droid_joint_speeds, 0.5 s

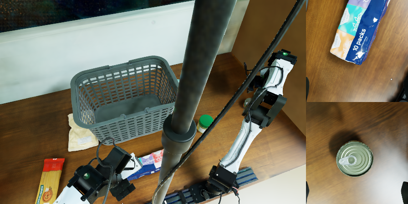R joints -51 138 141 -82 -1 -22, 318 -647 137, 13 -14 -98, -48 -87 6, 104. L joints -54 52 46 -63 -7 18, 131 104 145, 30 -23 -93, -91 -36 -21, 104. Camera -110 53 886, 57 -18 -80, -31 -95 0

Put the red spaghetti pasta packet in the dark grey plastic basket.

[0.00, 0.00, 0.00, 0.00, 0.00, 0.00, 0.00, 1.13, -0.30, -0.04, -0.22, 0.36, 0.61, 0.00]
